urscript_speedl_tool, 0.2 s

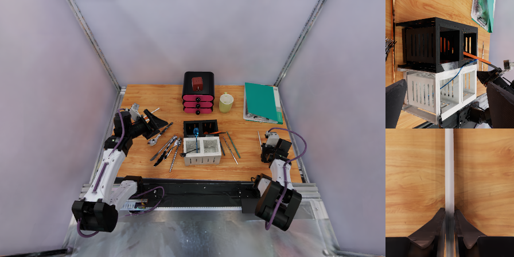R 379 924 375, 2 78 63, 100 0 -4, 7. L -168 708 441, 59 43 69, 58 -81 0, 84. Camera 943, -2 86 52, 100 2 0

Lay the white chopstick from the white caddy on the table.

speedl(in_tool([-0.003, -0.001, 0.001, 0.00, 0.00, 0.00]), a=5) # right
rq_move(255) # right
speedl(in_tool([0.000, 0.000, 0.000, 0.00, 0.00, 0.00]), a=5) # left
rq_move(0) # left
